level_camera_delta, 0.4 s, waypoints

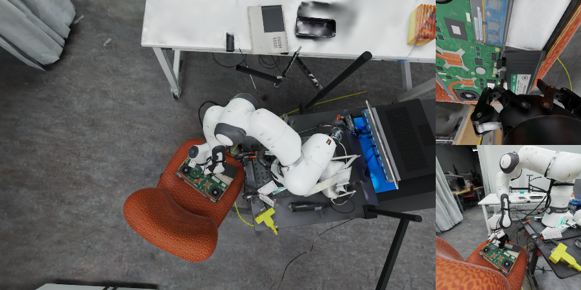R -6 1453 128, 35 93 -13, 41 -3 91, 88. Camera 1213, 0 98 18, 100 0 0

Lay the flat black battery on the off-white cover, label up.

R499505503502499502496
